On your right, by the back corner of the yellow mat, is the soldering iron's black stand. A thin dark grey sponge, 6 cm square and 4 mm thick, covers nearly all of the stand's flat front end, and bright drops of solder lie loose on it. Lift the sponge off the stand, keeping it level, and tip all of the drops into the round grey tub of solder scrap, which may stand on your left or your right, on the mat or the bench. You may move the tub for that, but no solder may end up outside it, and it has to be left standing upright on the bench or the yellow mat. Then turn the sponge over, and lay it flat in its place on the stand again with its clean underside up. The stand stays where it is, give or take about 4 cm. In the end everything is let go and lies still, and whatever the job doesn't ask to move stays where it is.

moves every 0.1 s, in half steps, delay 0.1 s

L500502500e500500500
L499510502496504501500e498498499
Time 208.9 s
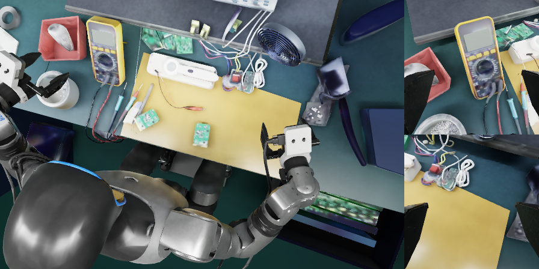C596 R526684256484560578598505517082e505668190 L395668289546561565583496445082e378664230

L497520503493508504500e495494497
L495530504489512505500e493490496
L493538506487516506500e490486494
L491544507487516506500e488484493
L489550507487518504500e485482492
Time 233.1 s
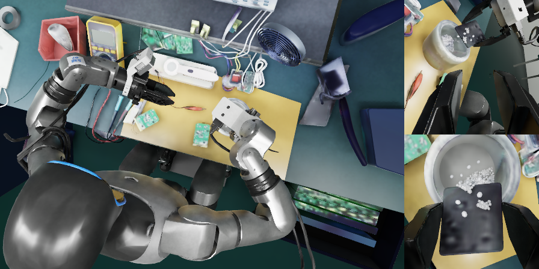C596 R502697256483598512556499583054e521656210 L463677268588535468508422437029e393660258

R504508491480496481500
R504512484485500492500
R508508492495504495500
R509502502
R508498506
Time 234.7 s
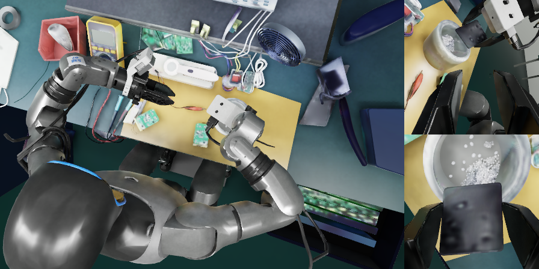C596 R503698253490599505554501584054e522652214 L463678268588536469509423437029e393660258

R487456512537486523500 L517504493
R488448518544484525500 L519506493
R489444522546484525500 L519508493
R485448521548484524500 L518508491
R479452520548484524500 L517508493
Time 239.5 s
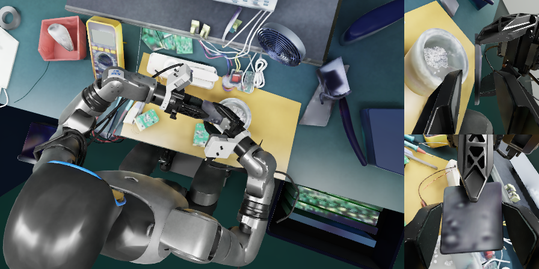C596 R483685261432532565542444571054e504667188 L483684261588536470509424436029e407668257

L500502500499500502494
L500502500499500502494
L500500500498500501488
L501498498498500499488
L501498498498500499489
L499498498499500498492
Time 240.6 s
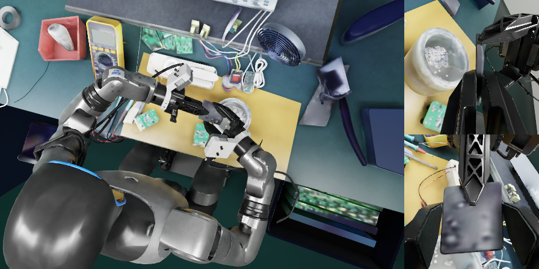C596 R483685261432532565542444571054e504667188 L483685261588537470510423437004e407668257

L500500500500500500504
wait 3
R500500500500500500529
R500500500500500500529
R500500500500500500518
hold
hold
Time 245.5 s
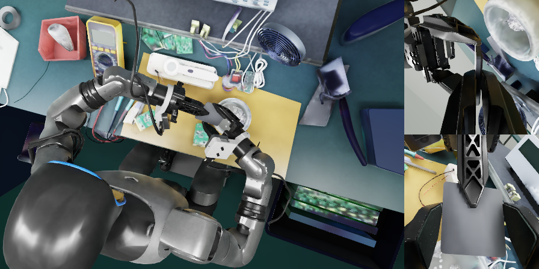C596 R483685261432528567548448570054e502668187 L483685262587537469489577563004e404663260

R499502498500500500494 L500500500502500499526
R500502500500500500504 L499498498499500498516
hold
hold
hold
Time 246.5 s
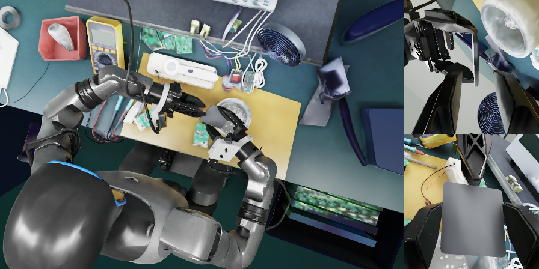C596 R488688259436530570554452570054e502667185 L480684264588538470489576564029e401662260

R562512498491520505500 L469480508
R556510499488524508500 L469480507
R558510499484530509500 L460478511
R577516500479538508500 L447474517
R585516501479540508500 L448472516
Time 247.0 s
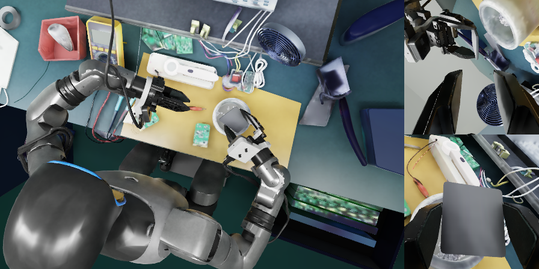C596 R499691258447535577567462564054e504665184 L471681267588538470489576564029e395658260

R589516500479540508500 L469480508
R593518499478540510500 L488490503
R566510498485528506500 L498494501
R566512500485528506500
R577514500483532507500
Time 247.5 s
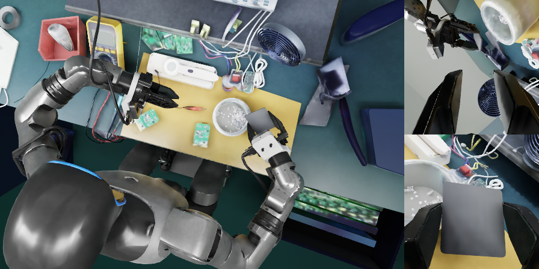C596 R515696258465545582584476549054e506664185 L466678268588537469490577563029e391655259

R564510499487526506500
R567510496487528506500
R576512498483532507500
R564508499487526504500
R565510497485528504500
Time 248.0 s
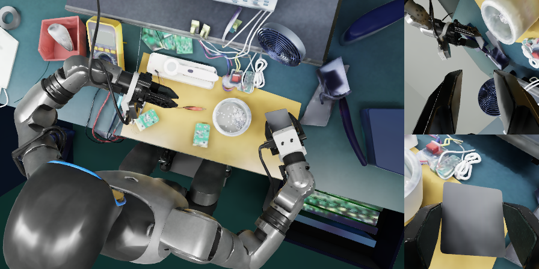C596 R528699259479554582593486533054e509663188 L466678268588536469490577563029e391655259

R574512496483532507500
R580514497479538508500
R575516494477540508500
R576524498479538508500
R580530503481536507500
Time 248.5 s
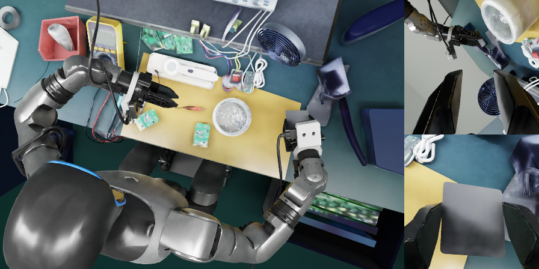C596 R542703259494564577599495512054e513663193 L466678268588536469490577563029e391655259

R568530500485528504500
R551538498482524503500
R540538501482524503500
R533536506484522502500
R523528500488516501500
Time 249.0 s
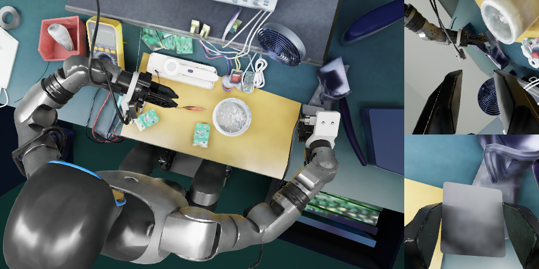C596 R551710262504570571600500495054e515663203 L466678268588536469490577563029e391655259

R519522501492510500500
R516516504496504499500
R515514508
R511508503
R507506504
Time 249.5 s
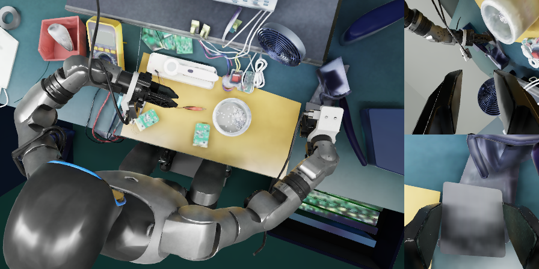C596 R553715263507574567599501488054e516662209 L466678268588536469490577563029e391655259

R506504507
R507506511
R509506510
R508506506
R507502502
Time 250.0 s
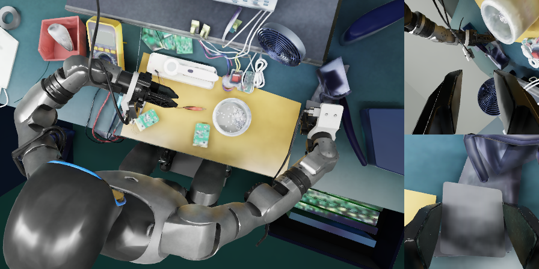C596 R554717265507573568599501488054e516662213 L466678268588536469490577563029e391655259

R504500501
hold
R504498499
R504498499
R504498499
hold
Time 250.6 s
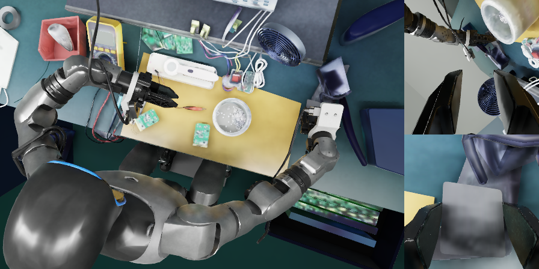C596 R554717265507573568599501489054e516661214 L466678268588536469490577563029e391655259

hold
hold
R502498499500500500515
R502498499500500500515
R502498499502500499509
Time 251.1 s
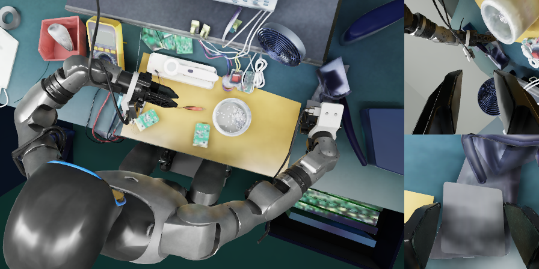C596 R554717265507574567599501489067e516661214 L466678268588536469490577563029e391655259

hold
hold
hold
R501490496
R500480492
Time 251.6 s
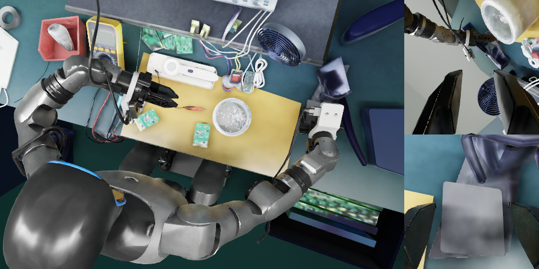C596 R555717264507574567599500489068e516661212 L466678268588536469490577563029e391655259

R496464487
R491450490
R486430479
R481414470
R485432483
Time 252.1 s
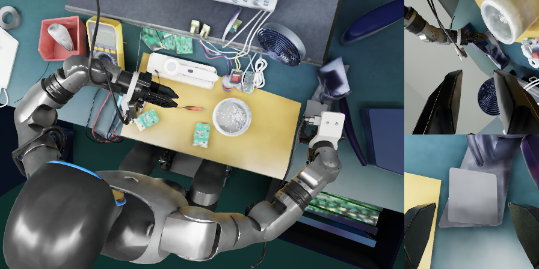C596 R553710257507576565599500489068e516662203 L466678268588536469490577563029e391655259

R491458505506500500500
R500482508
R504492501
R505492503
R505492503
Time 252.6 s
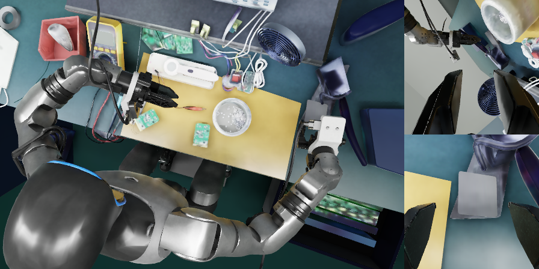C596 R551704256507575566599500490068e516660197 L466678268588536469490577563029e391655259

R502494501
R502496501
hold
hold
hold
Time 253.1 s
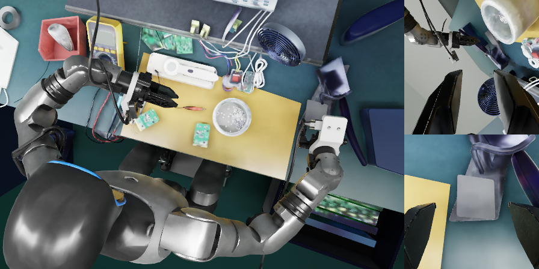C596 R552703257507574567599500489068e516660197 L466678268588536469490577563029e391655259

hold
hold
hold
hold
hold
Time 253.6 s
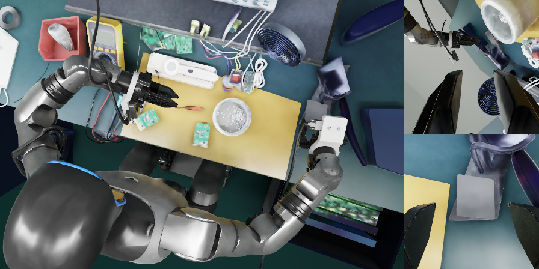C596 R552703257507574567599500489068e516660197 L466678268588536469490577563029e391655259

hold
hold
hold
hold
hold
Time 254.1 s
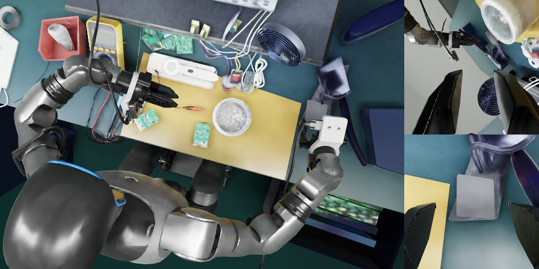C596 R552703257507574567599500489068e516660197 L466678268588536469490577563029e391655259

done
